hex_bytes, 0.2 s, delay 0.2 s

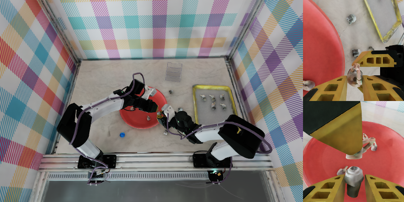R 31 846 404, -70 37 61, 65 0 76, 21. L 2 813 424, 72 69 3, 61 -61 -50, 17. Camera 946, -2 86 50, 100 2 0

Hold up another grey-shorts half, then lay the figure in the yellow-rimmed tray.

8448018157F882D80FFFF7FB8147F67E27FB80AFFF
